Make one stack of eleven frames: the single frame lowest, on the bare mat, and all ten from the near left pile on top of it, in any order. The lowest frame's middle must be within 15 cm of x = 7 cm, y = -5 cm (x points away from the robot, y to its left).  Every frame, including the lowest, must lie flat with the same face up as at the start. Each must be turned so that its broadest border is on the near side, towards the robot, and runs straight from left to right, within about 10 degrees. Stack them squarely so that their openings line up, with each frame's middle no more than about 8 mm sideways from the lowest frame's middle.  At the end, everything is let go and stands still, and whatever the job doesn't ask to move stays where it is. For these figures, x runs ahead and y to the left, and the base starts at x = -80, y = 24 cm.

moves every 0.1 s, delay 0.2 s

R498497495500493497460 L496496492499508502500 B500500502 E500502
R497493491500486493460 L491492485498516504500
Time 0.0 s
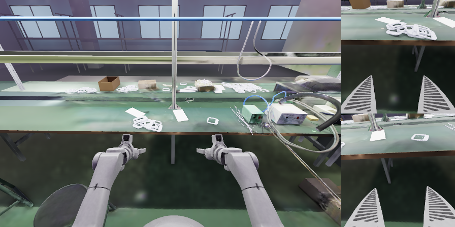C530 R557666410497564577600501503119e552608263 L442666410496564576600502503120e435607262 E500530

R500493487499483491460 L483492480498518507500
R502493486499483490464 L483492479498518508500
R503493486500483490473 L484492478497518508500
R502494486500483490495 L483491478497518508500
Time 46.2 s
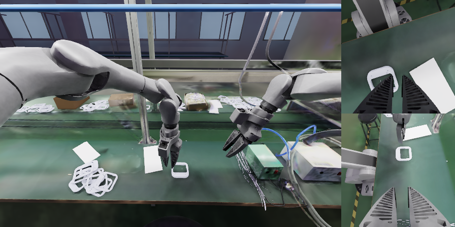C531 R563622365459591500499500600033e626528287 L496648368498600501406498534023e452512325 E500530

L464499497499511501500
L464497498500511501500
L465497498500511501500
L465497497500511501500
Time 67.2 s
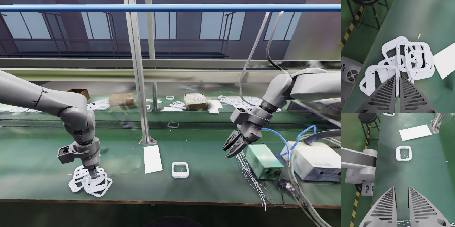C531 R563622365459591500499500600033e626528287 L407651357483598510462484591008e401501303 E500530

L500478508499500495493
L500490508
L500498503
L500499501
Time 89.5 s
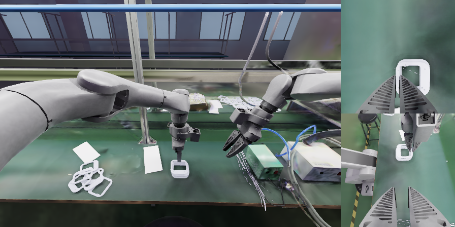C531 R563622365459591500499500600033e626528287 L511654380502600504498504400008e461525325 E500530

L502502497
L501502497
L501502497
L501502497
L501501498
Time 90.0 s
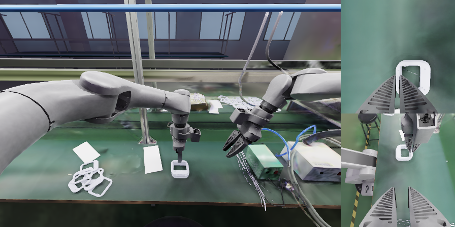C531 R563622365459591500499500600033e626528287 L511654380502600503499503400008e462525325 E500530

hold
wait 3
L500500500500500500514
L500500500500500500513
L500500500500500500511
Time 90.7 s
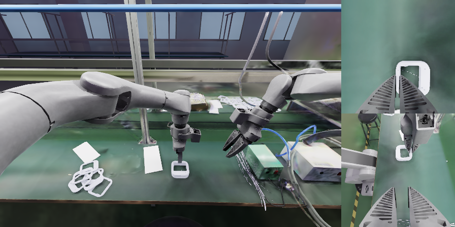C531 R563622365459591500499500600033e626528287 L511655380502600503499503400009e462526325 E500530

hold
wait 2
L498490500
L496480500
L485472500500499500500
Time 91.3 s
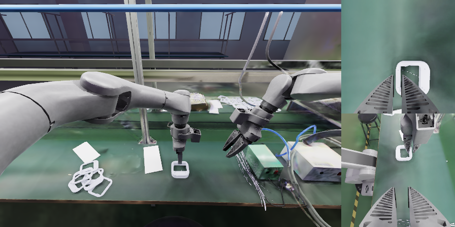C531 R563622365459591500499500600033e626528287 L511654379502600503499503400019e461525325 E500530

L474470499500498500500
L462469500500497500500
L456468500499497500500
L454467500499496500500
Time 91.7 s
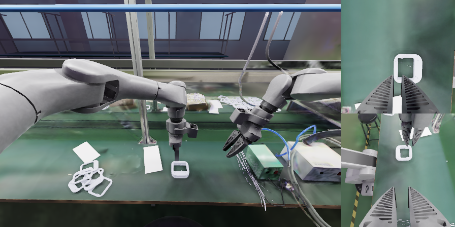C531 R563622365459591500499500600033e626528287 L505645377502600501501501400019e453518325 E500530

L454467498500496500500
L453469497500496500500
L453470497499496500500
L456481498499496499500
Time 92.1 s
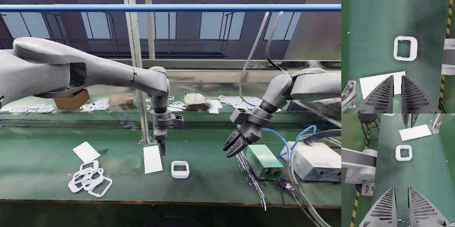C531 R563622365459591500499500600033e626528287 L488633376502600500505500400019e437508323 E500530

L461491499499497499500e467496489
L470497498499498500500
L471503497499497500500
L467508496499497500500
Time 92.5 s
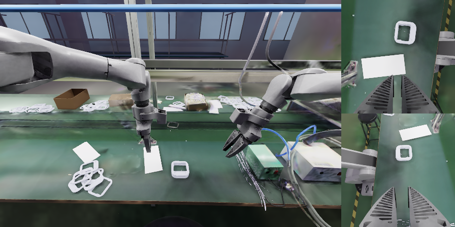C531 R563622365459591500499500600033e626528287 L471627374502600498511498401019e424504318 E500530

L466507498500497500500
L466507498500497500500
L465508499499497500500
L466507499499497500500
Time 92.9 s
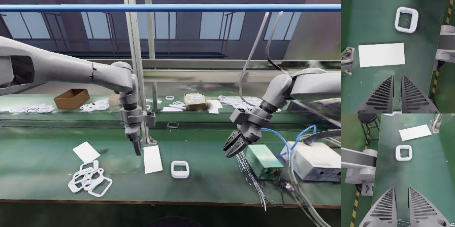C531 R563622365459591500499500600033e626528287 L459631372502600496515496401019e416505315 E500530

L466507499500497500500
L465507498500497500500
L467507497499497500500
L466507498499497500500
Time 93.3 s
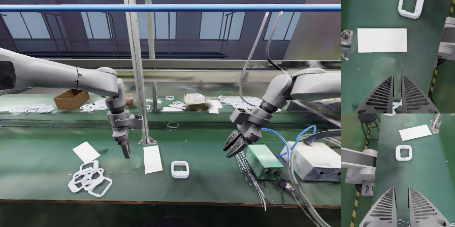C531 R563622365459591500499500600033e626528287 L445635370502600495520495402019e409507312 E500530

L464508499499497500500
L466507498499497500500
L466507498499497500500
L464509497499497500500
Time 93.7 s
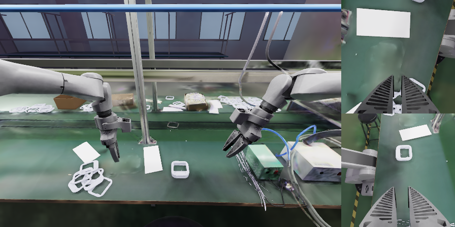C531 R563622365459591500499500600033e626528287 L432639368503600493524492403019e404509309 E500530

L465509497500497500500
L466510495499497500500
L465510495498497500500
L465510495499497500500
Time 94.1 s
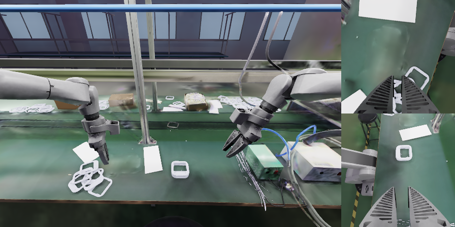C531 R563622365459591500499500600033e626528287 L418642367503600492529491405019e400511306 E500530

L468510495498496501500
L473509495498495501500
L478509497498496501500
L482508497498497500500
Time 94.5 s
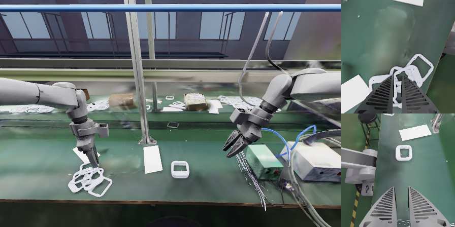C531 R563622365459591500499500600033e626528287 L406646366503599490535489407019e398513304 E500530

L490505497
L494505497499498500500
L494506498498497500500e508500507
L494506498498497500500e510500509
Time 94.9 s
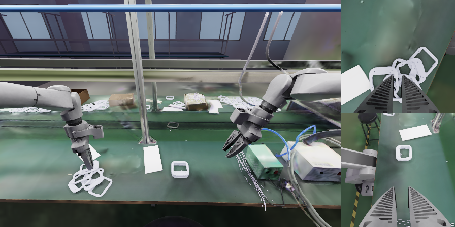C531 R563622365459591500499500600033e626528287 L399648365503599488539488409019e398516305 E500530

L496501505500498501500
L498501504
L497503501499498500500
L496504499
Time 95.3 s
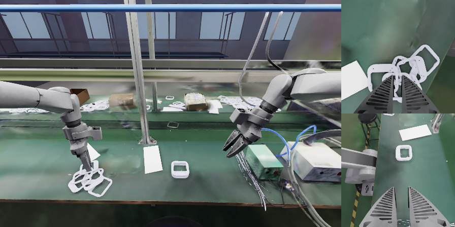C531 R563622365459591500499500600033e626528287 L397651364504599486543486411019e400516307 E500530

L497504498499498500500
L499503498
L500502499
Le505498503
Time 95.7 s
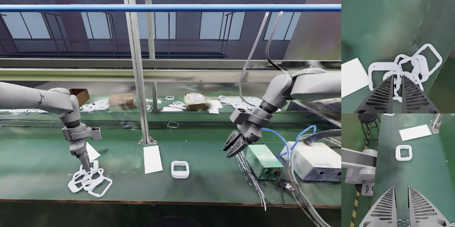C531 R563622365459591500499500600033e626528287 L396652364504599485545485412019e401517308 E500530

Le504498503
L501496505
L500497503
L497500499
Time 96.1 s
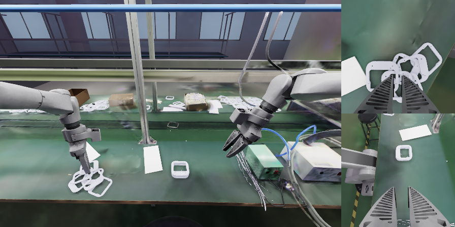C531 R563622365459591500499500600033e626528287 L396653364504599485546485413019e402517309 E500530

hold
hold
hold
hold
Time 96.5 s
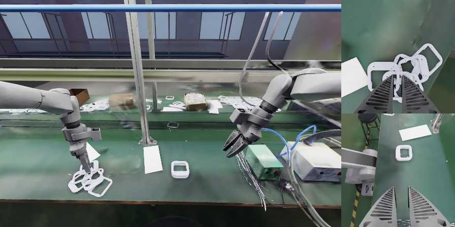C531 R563622365459591500499500600033e626528287 L396652364504599485546485412019e402517309 E500530

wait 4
L501501499499500501500
L502503499498500502500
L501505498
L500507497
L500507497
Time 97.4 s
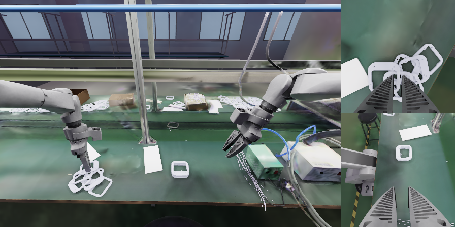C531 R563622365459591500499500600033e626528287 L396653364502599484545485412019e404517310 E500530

L500506498
L500505499
L500504499
L500504500e505498504
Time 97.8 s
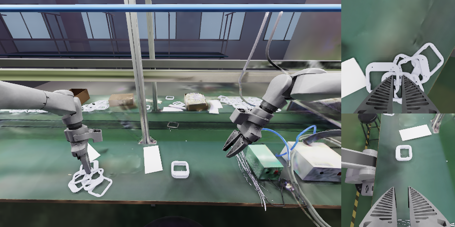C531 R563622365459591500499500600033e626528287 L396654364502599483546484412019e404518311 E500530

L500503500e506498504
L500499504501501501481
L500500503501501501481
L501500500500501500495
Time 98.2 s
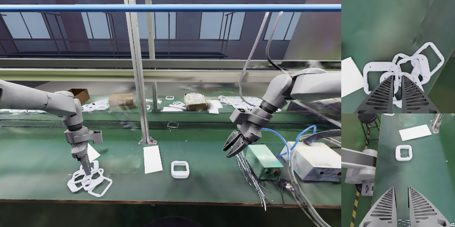C531 R563622365459591500499500600033e626528287 L396656363502599483546484413013e405518312 E500530

L498500500500500500495
L498500500500500501495
L499497499
L500492500
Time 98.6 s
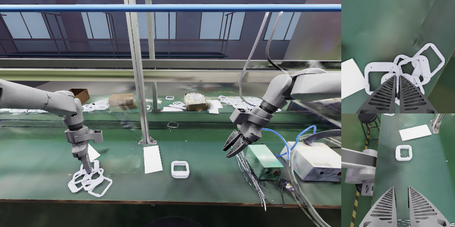C531 R563622365459591500499500600033e626528287 L396655364502599484546484412007e405518312 E500530

L500486501
L499482500502500500495
L499478501507500500495
L499475502511499501495
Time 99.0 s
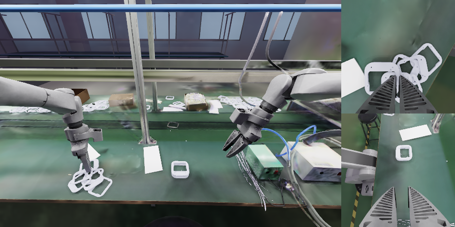C531 R563622365459591500499500600033e626528287 L397652363501599484545485412007e404515310 E500530

L500482502507499501495
L500491502
L499498501
hold
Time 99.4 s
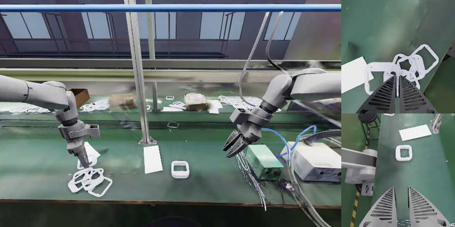C531 R563622365459591500499500600033e626528287 L397645364500600493546494411007e397508302 E500530

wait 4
L512496501500506499495
L525491501500513499495
L536493502501516498495
L539497503501517498495
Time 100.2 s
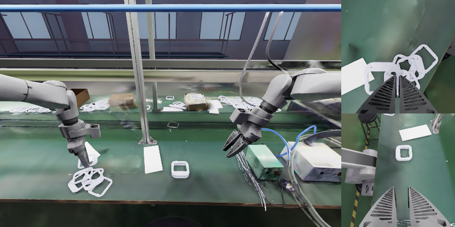C531 R563622365459591500499500600033e626528287 L399644364500600493541494409007e398507302 E500530

L528500502500512499495
L529500502500513499495
L535501502500516499495
L530502501500512499495
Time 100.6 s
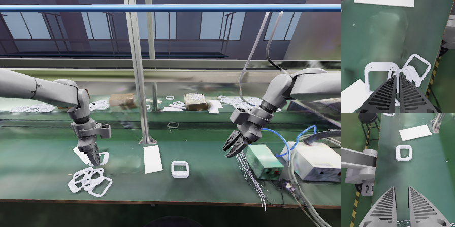C531 R563622365459591500499500600033e626528287 L411643365500600494522494403007e400505304 E500530

L529503500500512499495
L534504500500515499495
L530503500500513499495
L530504499500513499495e508504508
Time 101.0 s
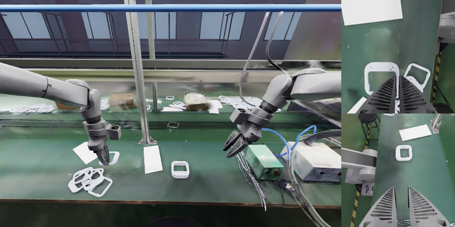C531 R563622365459591500499500600033e626528287 L422643366500600495504495400007e403504306 E500530

L535504500500515499495e510505509
L528505496498512499495
L528505496499513500495
L534504499500515500495
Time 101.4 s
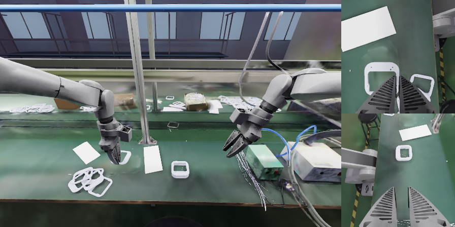C531 R563622365459591500499500600033e626528287 L434644367500600496486496401007e407505310 E500530

L530503498499512499495
L529504498499513499495
L533504500500515499495
L528503498499512499495
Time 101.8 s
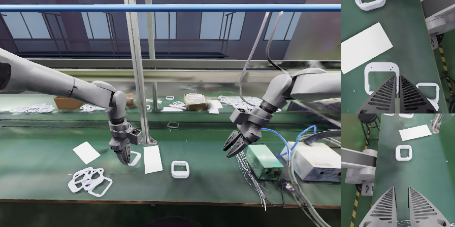C531 R563622365459591500499500600033e626528287 L445645367500600496469496405007e412505313 E500530

L528503498499512500495
L533503499500515500495
L528504498499513499495
L528504498499513499495
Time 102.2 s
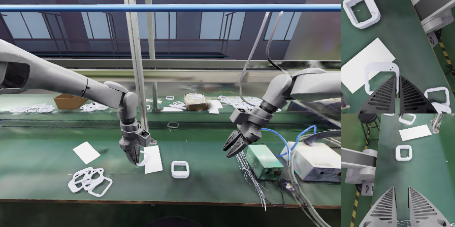C531 R563622365459591500499500600033e626528287 L457645368499600497452497412007e419506317 E500530

L533504499500515500495
L528503497499512500495
L528504497499512500495
L533504499500515500495
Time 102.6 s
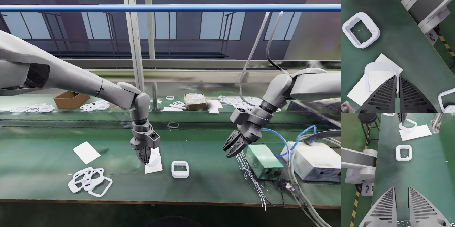C531 R563622365459591500499500600033e626528287 L469646369500600497436498423007e426507320 E500530

L528504497499512500495
L528504497499512500495
L533504499499515499495
L528504497499513499495
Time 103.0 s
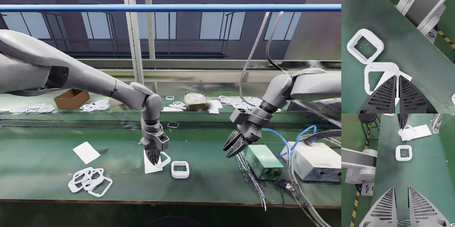C531 R563622365459591500499500600033e626528287 L480646370499600498424498435007e434509323 E500530

L525505497499512500495
L526505498499512500495
L525506497499512500495
L516505496499508500495
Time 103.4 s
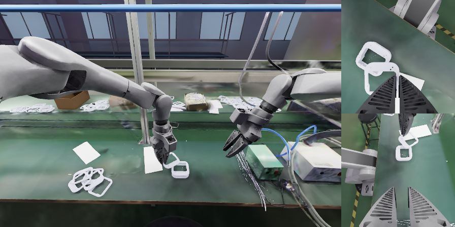C531 R563622365459591500499500600033e626528287 L490647371500600498414499449007e442511324 E500530

L509504496499511500495
L506503497500516500495
L507503496500519499495e513502500
L507504496499519499495
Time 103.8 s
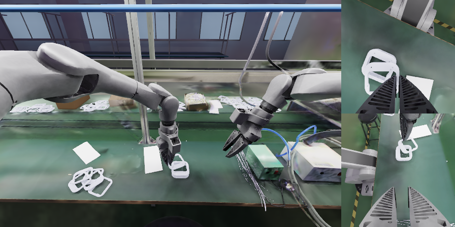C531 R563622365459591500499500600033e626528287 L496648371499600498407499464007e447514325 E500530

L507502500500519500495
L507503499500519500495
L508506496499513500495
L507507496499506499495
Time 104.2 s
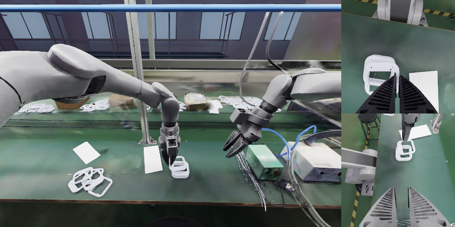C531 R563622365459591500499500600033e626528287 L498649371499600499401499489007e452515325 E500530

L506507496
L505506497499502500495
L505506497
L505506497499502500495
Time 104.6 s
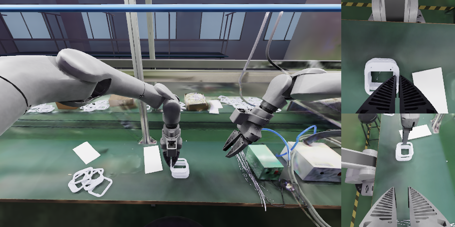C531 R563622365459591500499500600033e626528287 L499651371500600499400499498007e454517325 E500530

L504506497500503500495
L504504497
L503502496
L502502497
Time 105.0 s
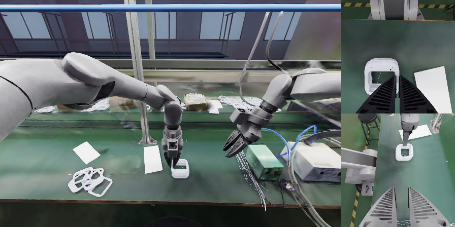C531 R563622365459591500499500600033e626528287 L501653371499600499400499501007e456518325 E500530

L501502497
L501502497
L501501498
hold
hold
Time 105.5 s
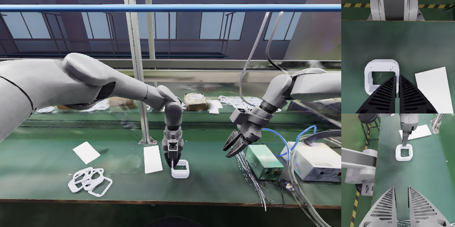C531 R563622365459591500499500600033e626528287 L501654371499600499400499501007e457519325 E500530

hold
hold
L500500500499500500514
L500500500499500500513
L500500500500499500510
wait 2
L499498502
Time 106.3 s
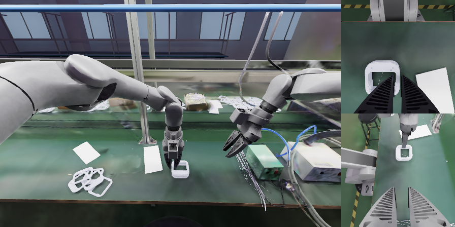C531 R563622365459591500499500600033e626528287 L501654370499600498400499502018e457519325 E500530

L498489501500500500507
L496480500500501500507
L487475498500503499500
L478473497500505499500
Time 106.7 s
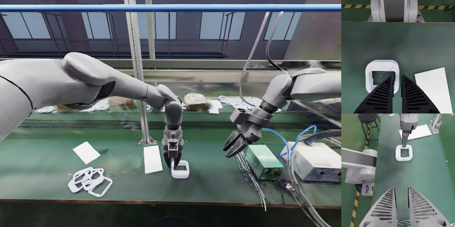C531 R563622365459591500499500600033e626528287 L501652370499600498400499501022e455517325 E500530

L466472497500506499500
L460471497500507499500
L457470496499507499500
L457470496499507499500
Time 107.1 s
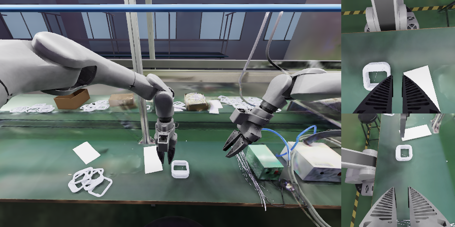C531 R563622365459591500499500600033e626528287 L491641368500600497400501508024e446508324 E500530

L461475496500506499500e464487490
L465480496500506499500e467492490
L470486495499505500500
L470494495499506499500
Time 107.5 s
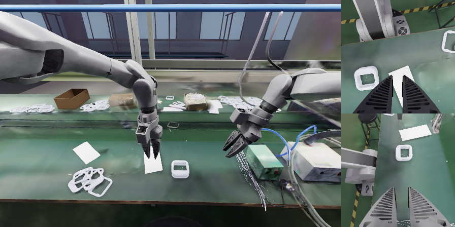C531 R563622365459591500499500600033e626528287 L475631366501600496402502518024e432501320 E500530

L467501495500508498500
L471503494499507499500
L471507492498507499500
L468511493499508499500
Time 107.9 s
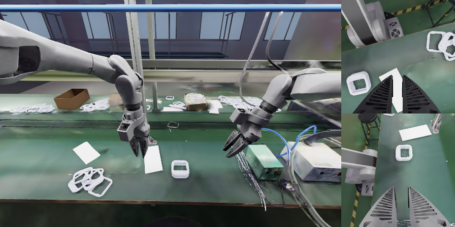C531 R563622365459591500499500600033e626528287 L463628365502600496404503527024e423501317 E500530

L467512491498506499500
L468512490498506498500
L465513491498507498500
L467514488497507499500e483508492
